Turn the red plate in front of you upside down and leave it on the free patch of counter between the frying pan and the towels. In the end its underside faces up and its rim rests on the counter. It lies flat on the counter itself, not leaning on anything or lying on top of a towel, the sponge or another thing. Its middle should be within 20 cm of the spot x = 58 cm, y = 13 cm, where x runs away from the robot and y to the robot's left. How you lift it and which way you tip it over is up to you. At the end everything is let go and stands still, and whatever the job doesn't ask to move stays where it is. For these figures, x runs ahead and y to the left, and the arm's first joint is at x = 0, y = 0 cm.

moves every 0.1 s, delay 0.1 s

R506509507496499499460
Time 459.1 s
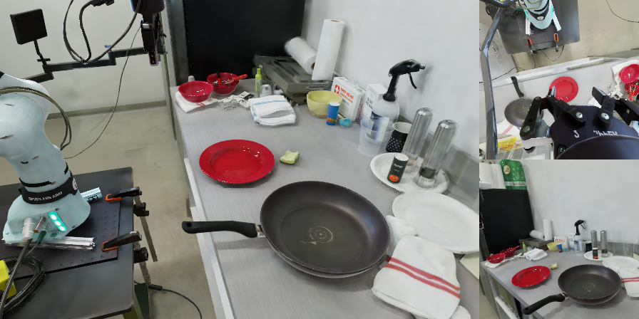C535 R452558451498599514491486599085e340505405

R512517514492498498460
R522532526485497496460
R530543533479496495465
R538555542474495495474
R543562547472494494484
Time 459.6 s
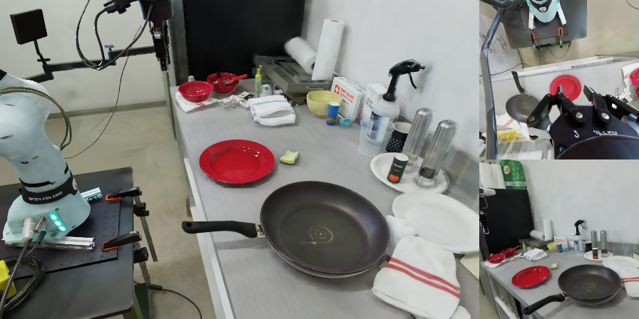C535 R457567458502600500486500599047e346503409

R546566549470494494494
R549566551470494494500
R551565552471494494500
R553566553472494494500
R553569553472495495500
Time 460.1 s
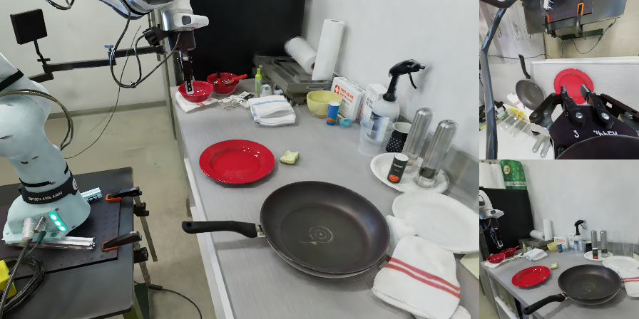C535 R469592474514592463479540589036e373499423

R551572551472496495500
R548576550472497495500
R545579549472497495500
R538576543476498495500
R533570537481500496500
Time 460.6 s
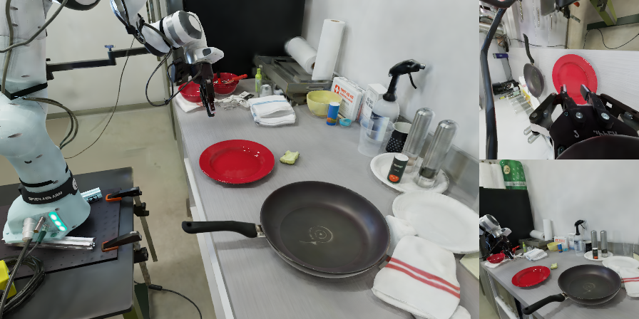C535 R483618490526572435475570567036e411511441

R527556527488501497500
R523542520493502497500
R518521512496503497500
R514505507498502497500
R510495505498502497500
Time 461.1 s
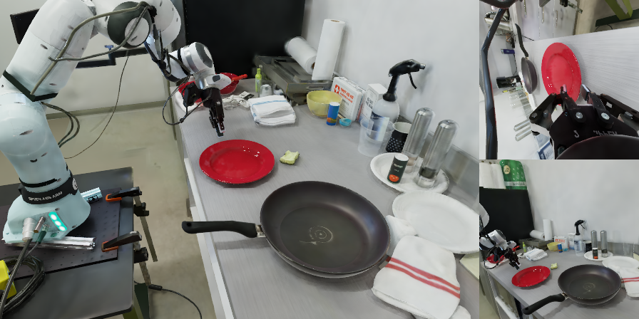C535 R489640498527563428475577558036e426531457

R508491503498501497500
R506492502498501498500
R505493501498501498500
R505496501
R504498501
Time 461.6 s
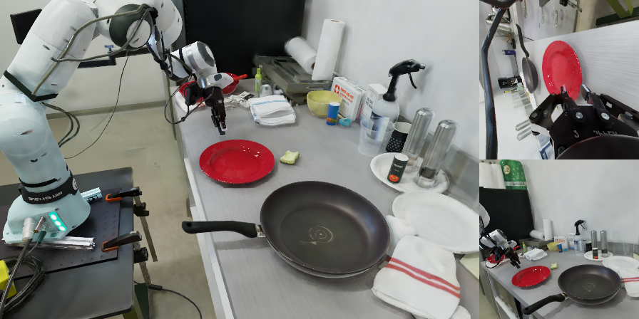C535 R490638498527562427477578558036e427532458

R502500501
hold
hold
hold
hold
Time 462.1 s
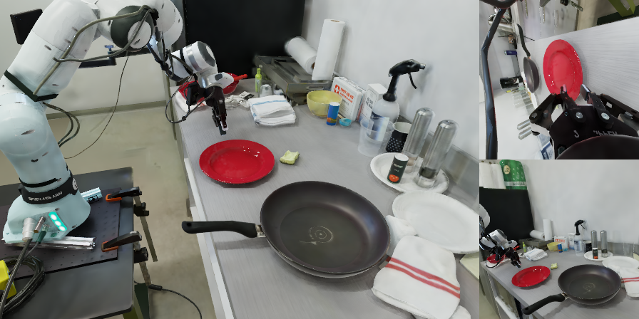C535 R491638499528561426478579557036e427533459

hold
R500508499
R500516499
R501525498
R501530499
R502529500
R503525500
R505516496
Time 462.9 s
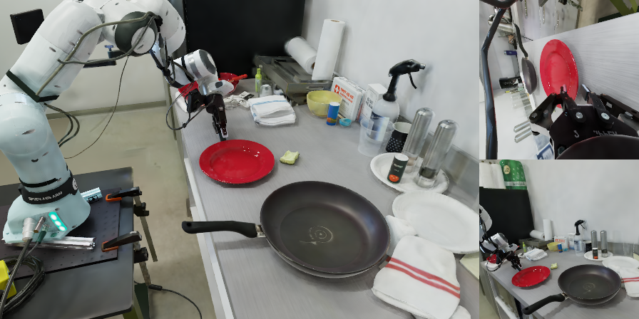C535 R491646497527560425478580556036e428536460

R507509491
R508505488
R507503486
R504503487503499500500
R502502489503499500500
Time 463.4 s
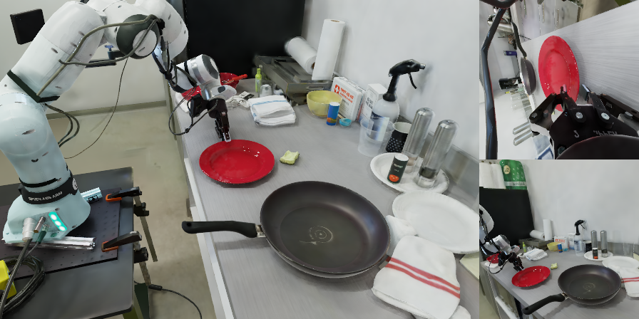C535 R494648494527560424479580556036e430538460

R499501492503498500464
R497500493503498501464
R497497494503498501467
R497493494502498500477
R497479496502499500487
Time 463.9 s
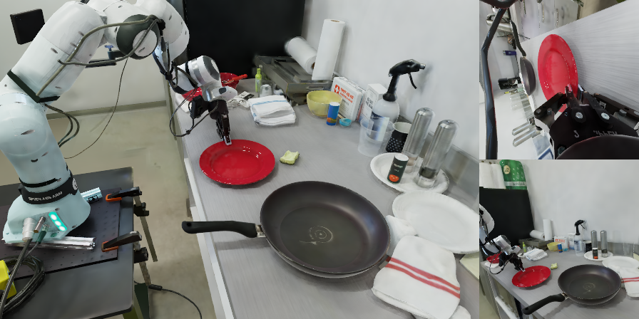C535 R494649493527560425479580556012e430537459

R496466498502499500489
R496452496502499501490
R494443494503498502491
R491434493510498506493
R489429492518498509495
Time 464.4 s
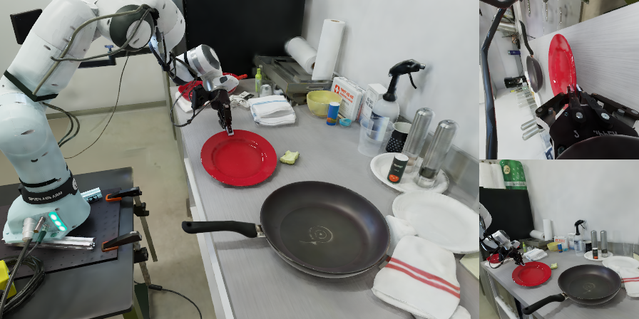C535 R497636493529559425481581556005e427531456

R489438489519499510500
R491446485517498508500
R490466485510498505500
R488484488506498503496
R487496492503498502496
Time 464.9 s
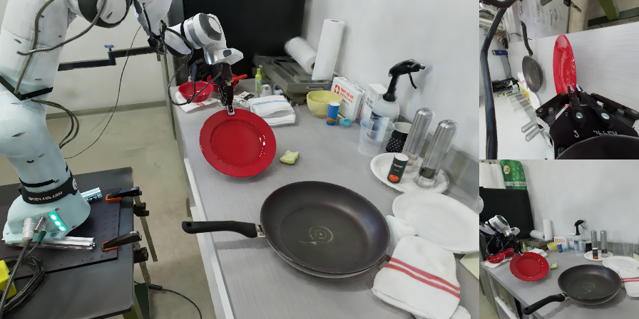C535 R497617492523574437475568569004e419518446

R488501494502498502496
R490499495502498502496
R492497495
R493495495
R495494495
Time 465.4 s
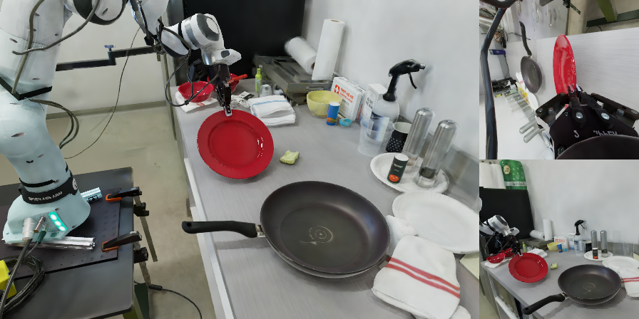C535 R495618492523575438474566570004e418516444

R497495496
R499498498
hold
R501502502
R501502502
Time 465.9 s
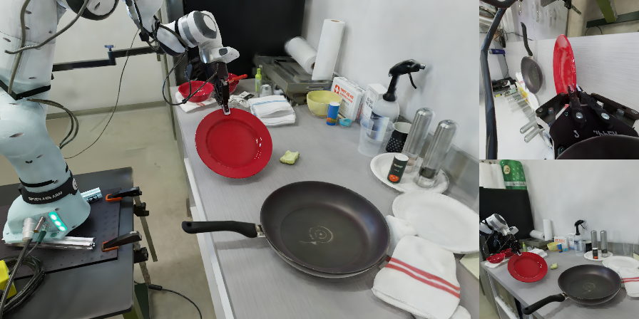C535 R494616490524575439473566570004e416514442

R502502502
R502502502
R502502502
R502502502
R502502502
R502502502
R502501502
R502501502
R502500502
R502499502
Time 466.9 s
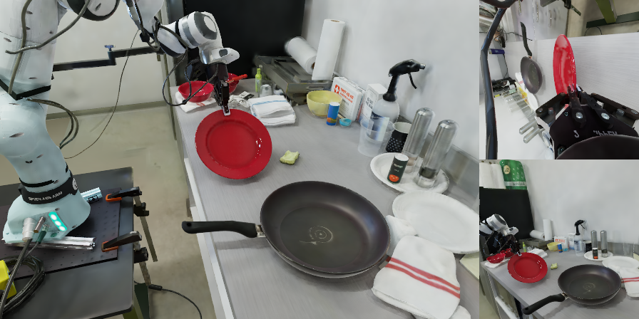C535 R494616490523576439472565570004e416514442

hold
hold
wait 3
R499491500503500501496
R499484502507500503496
R499470506515500506496
